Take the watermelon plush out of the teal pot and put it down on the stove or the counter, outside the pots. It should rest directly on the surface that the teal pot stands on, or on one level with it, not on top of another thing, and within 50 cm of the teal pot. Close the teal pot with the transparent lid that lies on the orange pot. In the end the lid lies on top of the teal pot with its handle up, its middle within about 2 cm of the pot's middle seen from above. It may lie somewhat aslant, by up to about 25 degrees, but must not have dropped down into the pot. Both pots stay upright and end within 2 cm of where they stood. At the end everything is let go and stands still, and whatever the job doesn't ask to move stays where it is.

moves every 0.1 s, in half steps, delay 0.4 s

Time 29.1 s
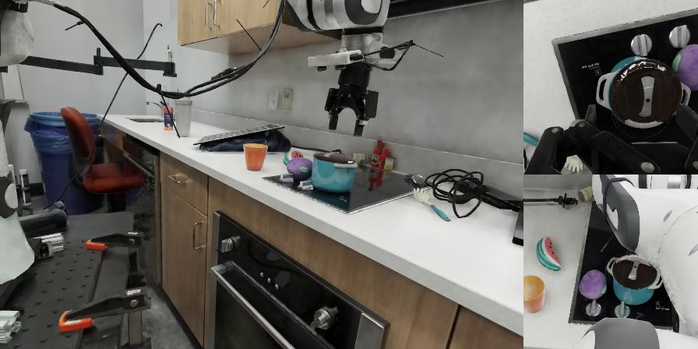C515 R552521428496600502457496590088e461432355

done
